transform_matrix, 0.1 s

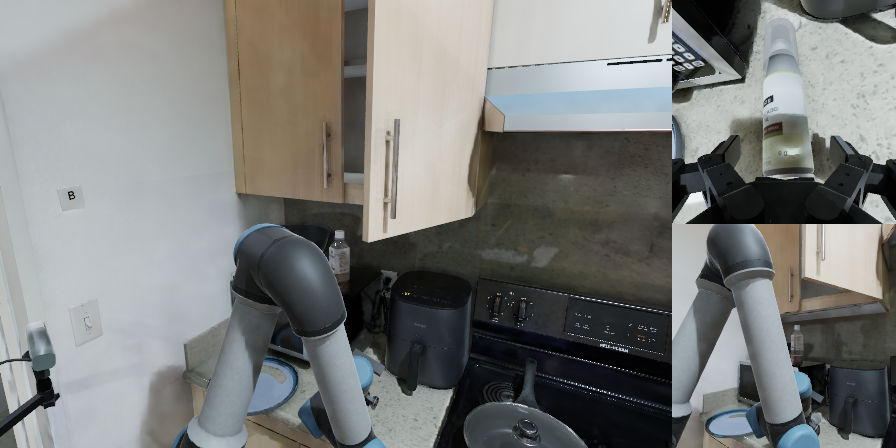R 517 -81 68, 66 19 -73, -13 -92 -36, 80. Camera -410 -302 806, 93 28 -23, 28 -96 0
matrix: 0.737 -0.134 0.663 0.517 -0.335 -0.924 0.185 -0.081 0.588 -0.359 -0.725 0.068; gripper: 0.080

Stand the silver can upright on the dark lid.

matrix: 0.848 -0.144 0.510 0.533 -0.257 -0.953 0.158 -0.078 0.463 -0.266 -0.845 0.073
